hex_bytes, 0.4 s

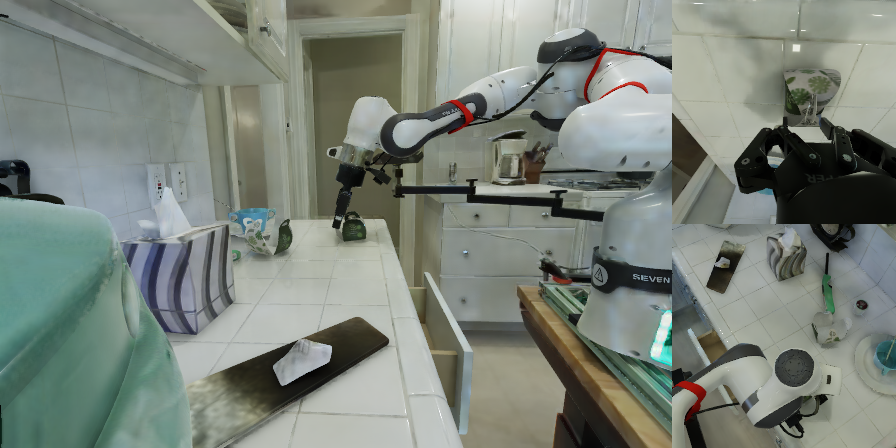R -2 193 894, -29 96 2, -5 0 -100, 61. Camera 450, -1 21 98, 100 2 0

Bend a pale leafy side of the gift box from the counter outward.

7897FC8827F5B7F801798
